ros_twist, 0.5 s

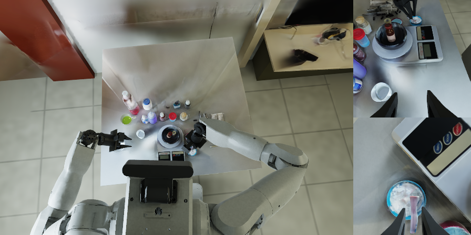R 351 -135 40, -35 19 -92, 63 77 -8, 19. L 339 192 188, 2 -79 -62, -100 -2 -1, 34. Camera 80 -46 1426, 31 0 -95, 2 -100 0

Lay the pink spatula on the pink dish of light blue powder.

right_twist: {linear: {x: 0.001, y: 0.002, z: -0.007}, angular: {x: 0.00, y: 0.00, z: 0.00}}
right_gripper: {position: 0.020}
left_twist: {linear: {x: 0.000, y: 0.000, z: 0.000}, angular: {x: 0.00, y: 0.00, z: 0.00}}
left_gripper: {position: 0.033}
